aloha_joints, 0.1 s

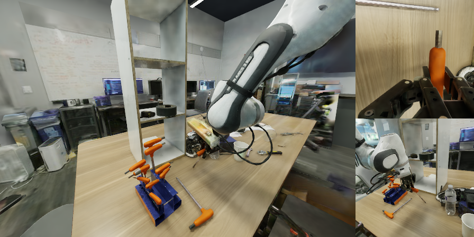R joints 16 3 -18 -152 4 172 85, 504 -27 179, 31 0 -95, 95 -2 31, 24. Camera 159 370 501, 78 -56 -28, -58 -81 -1
[0.276, 0.046, -0.319, -2.646, 0.078, 3.008, 1.481, 0.27]

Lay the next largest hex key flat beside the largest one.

[0.268, 0.029, -0.325, -2.755, 0.059, 2.981, 1.458, 0.00]
